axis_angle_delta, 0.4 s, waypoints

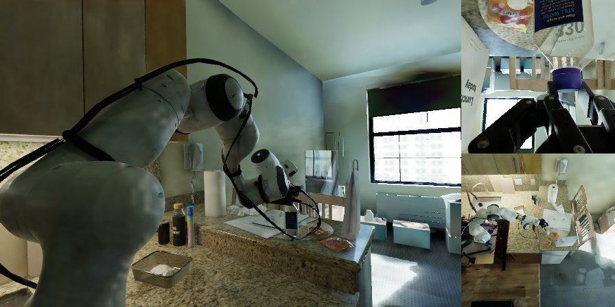R 857 42 300, 83 1 -56, -2 100 0, 29. Camera -120 -338 490, 81 59 1, 59 -81 -2

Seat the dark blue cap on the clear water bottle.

position: -0.2 0.0 -0.3; rotation: -0.51 0.86 -0.02 0.4; gripper: 5.6
